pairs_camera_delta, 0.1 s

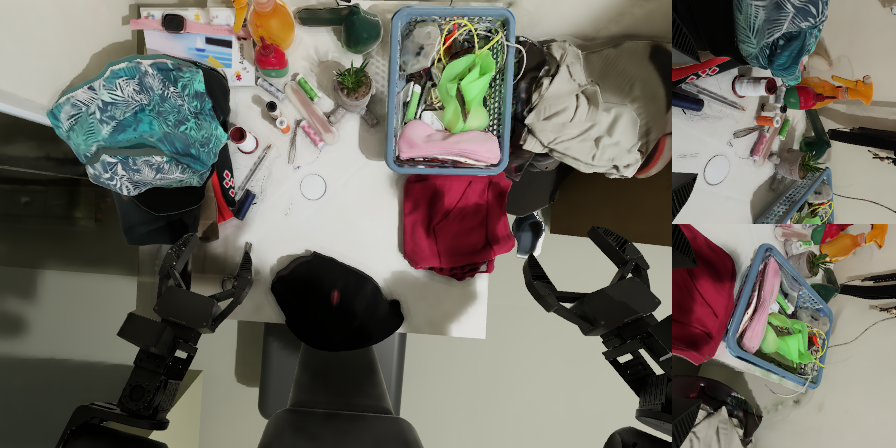R 325 17 525, -32 -79 52, 92 -39 -2, 94. L -183 28 574, 29 -85 44, 95 30 -3, 85. Camera 706, 1 4 -100

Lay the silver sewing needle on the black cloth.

R: position x=-48 y=+44 z=+8 rotation rx=+0.2 ry=+0.0 rz=-13.1 | L: position x=+24 y=-43 z=+12 rotation rx=-9.7 ry=-4.4 rz=+5.9 grip=-24
